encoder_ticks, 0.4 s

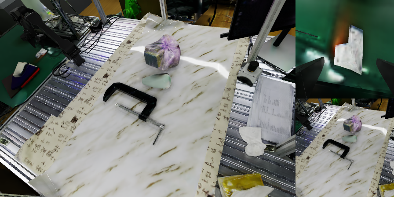R joints 7 146 129 -79 -17 -111, 453 109 14, -15 28 -95, 89 46 0, 86. Camera -968 161 686, 48 -28 -83, -71 -68 -18
2132,3707,3511,1144,1853,782,86

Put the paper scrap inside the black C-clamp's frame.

2135,3730,3534,1130,1853,786,86
